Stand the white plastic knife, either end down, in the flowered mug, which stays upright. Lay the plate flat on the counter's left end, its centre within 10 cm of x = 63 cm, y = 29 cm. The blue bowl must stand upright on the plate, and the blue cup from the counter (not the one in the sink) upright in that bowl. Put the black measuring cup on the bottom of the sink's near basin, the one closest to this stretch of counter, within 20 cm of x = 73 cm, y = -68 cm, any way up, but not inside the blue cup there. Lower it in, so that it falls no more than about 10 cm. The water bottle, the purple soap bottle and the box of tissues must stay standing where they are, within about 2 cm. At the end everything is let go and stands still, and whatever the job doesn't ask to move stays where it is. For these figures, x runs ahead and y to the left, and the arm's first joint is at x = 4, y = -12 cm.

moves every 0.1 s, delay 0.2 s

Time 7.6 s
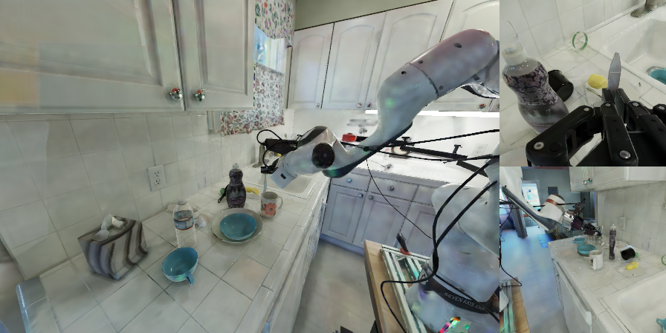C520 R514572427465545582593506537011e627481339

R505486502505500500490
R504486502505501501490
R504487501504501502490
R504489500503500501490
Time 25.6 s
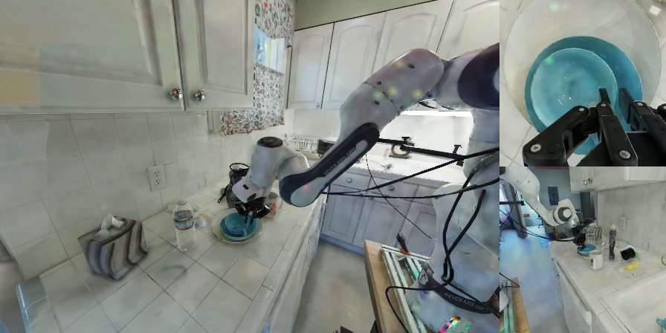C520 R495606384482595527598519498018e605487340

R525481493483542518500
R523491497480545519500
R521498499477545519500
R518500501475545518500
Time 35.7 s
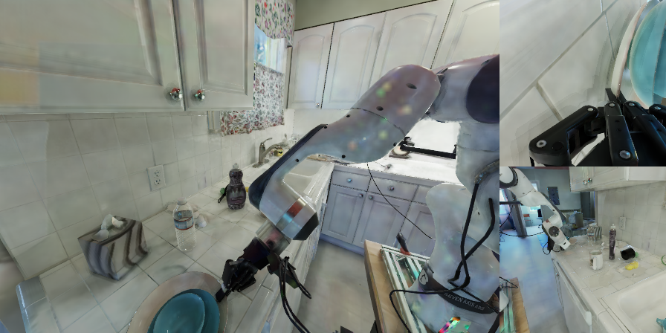C520 R477619320432560458449420469004e592494333

hold
R501500500500499500516
R501499500500499500516
R501499500500499500515
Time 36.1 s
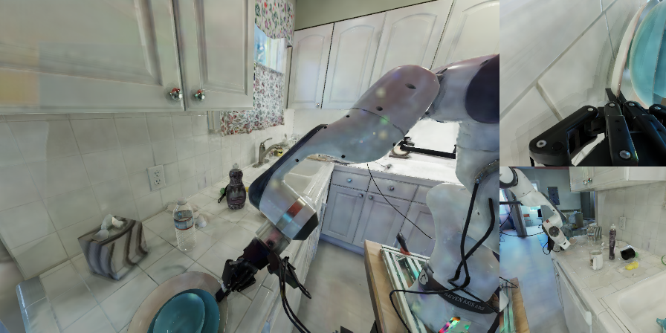C520 R477619320432559458449420469005e592494333

R502500499500499500506
R509495502
R516490506
R525478511
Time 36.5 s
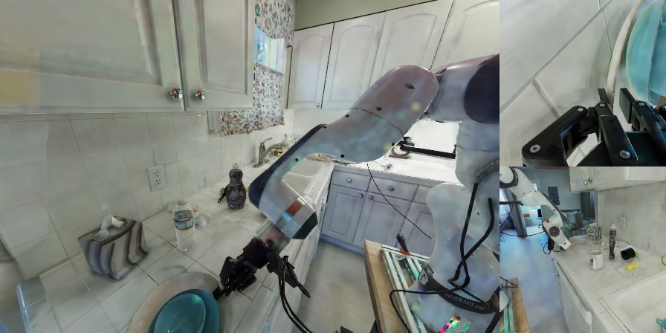C520 R476619321431559458450419469020e592493334

R533467515
R544452523497503499500
R552441530494507498500
R560434537492510497500
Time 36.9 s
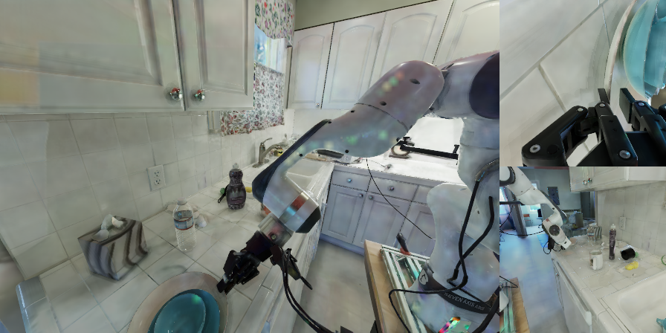C520 R479615325431559458450419468020e597491334

R566431541490512496500
R569431541489514496500
R570432540489514496500
R569435540488515496500
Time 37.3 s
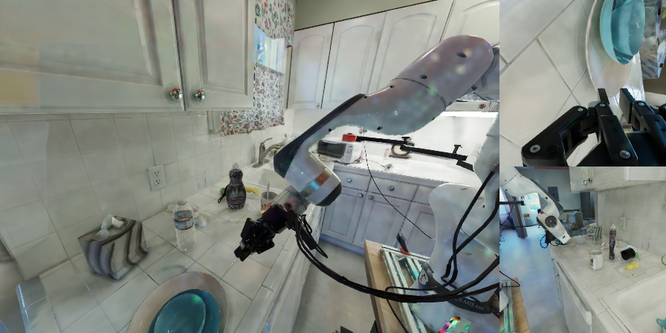C520 R491598338429559462445419478020e616483334

R567437541486516496500
R562442547483519494500
R557446552481521492500
R548455560477524489500
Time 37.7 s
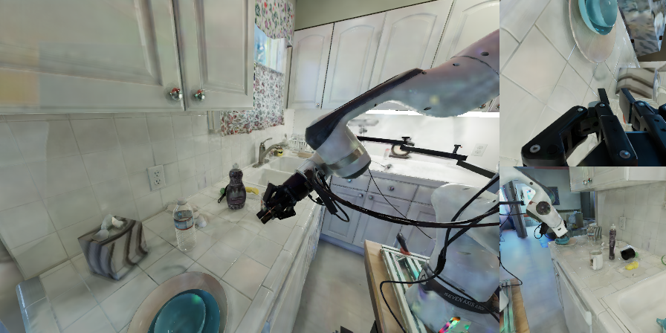C520 R506579354425559468439421496020e641480330

R540462566474527487500
R529474573470530484500
R517481579468531481500
R504491584466533479500
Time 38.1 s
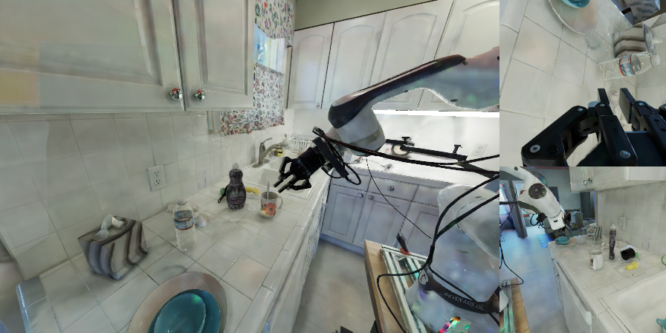C520 R519564374424560475435429528020e655482325

R493500589464534478500
R482512591463534477500
R474520592463534476500
R465529590465534476500
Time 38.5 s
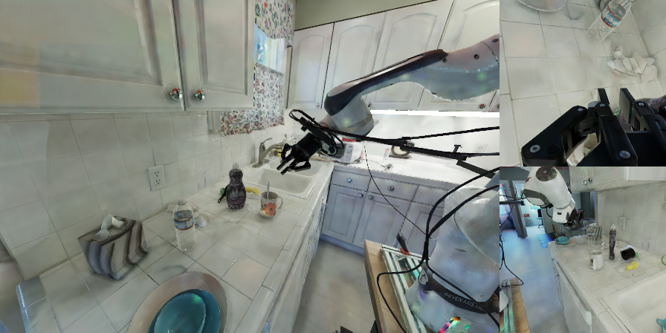C520 R523559398428566480441457568020e647481327

R459535588467534476500
R452541582470533477500
R447545577473532477500
R443550570476531478500
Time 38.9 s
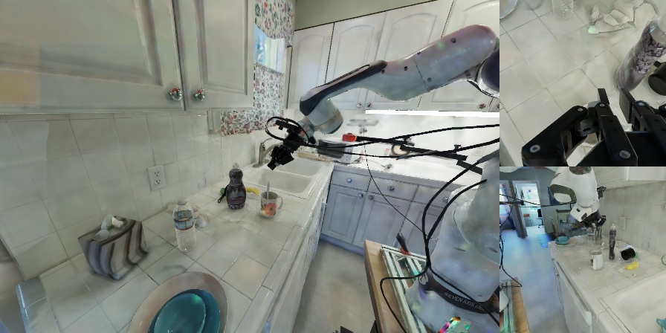C520 R516565423436574480465496594020e626482344

R439553565479529479500
R437555560481528480500
R435556556483526480500
R439551551486524481500
